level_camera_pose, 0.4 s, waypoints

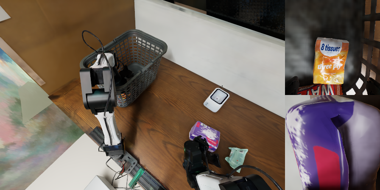R 297 697 208, 56 38 73, -20 92 -32, 30. L -118 641 476, 25 97 1, 71 -17 -68, 75. Camera 755, 0 83 56, 100 0 0
R574674302556538573480592468030 L470660369525597501571483432075

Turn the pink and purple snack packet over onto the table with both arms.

R573674303557535574479594471016 L471663368521598500569485429076
